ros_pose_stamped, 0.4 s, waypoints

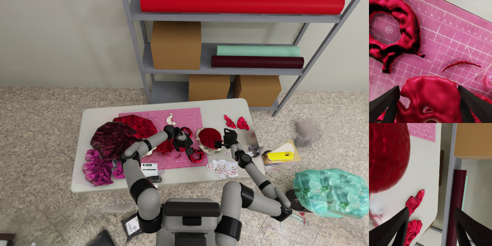R 514 -226 136, 84 29 -45, 45 7 89, 53. L 435 36 64, -15 -6 -99, -48 88 1, 67. Camera -91 24 1344, 49 1 -87, 2 -100 0
right_pose: {position: {x: 0.5135, y: -0.2262, z: 0.1360}, orientation: {x: 0.524, y: 0.672, z: 0.437, w: 0.287}}
right_gripper: {position: 0.0532}
left_pose: {position: {x: 0.4353, y: 0.0360, z: 0.0643}, orientation: {x: 0.246, y: -0.966, z: 0.013, w: 0.080}}
left_gripper: {position: 0.0670}

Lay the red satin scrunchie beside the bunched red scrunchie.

right_pose: {position: {x: 0.4637, y: -0.1356, z: 0.1601}, orientation: {x: 0.389, y: 0.705, z: 0.533, w: 0.259}}
right_gripper: {position: 0.0542}
left_pose: {position: {x: 0.4386, y: 0.0103, z: 0.1206}, orientation: {x: 0.362, y: -0.916, z: 0.064, w: 0.158}}
left_gripper: {position: 0.0541}
